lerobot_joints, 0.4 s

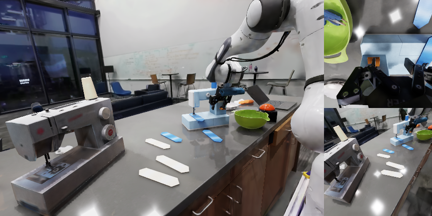R joints -30 21 -10 -110 14 148 -19, 550 -436 125, 28 -15 -95, 51 86 2, 72. Camera 31 491 414, 74 -63 -25, -66 -75 -7
{"j1.pos": -29.8, "j2.pos": 20.6, "j3.pos": -9.6, "j4.pos": -109.8, "j5.pos": 14.1, "j6.pos": 148.4, "j7.pos": -18.7, "grip.pos": 82}

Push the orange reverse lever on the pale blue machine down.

{"j1.pos": -29.8, "j2.pos": 21.6, "j3.pos": -9.3, "j4.pos": -111.1, "j5.pos": 14.7, "j6.pos": 152.0, "j7.pos": -19.3, "grip.pos": 82}
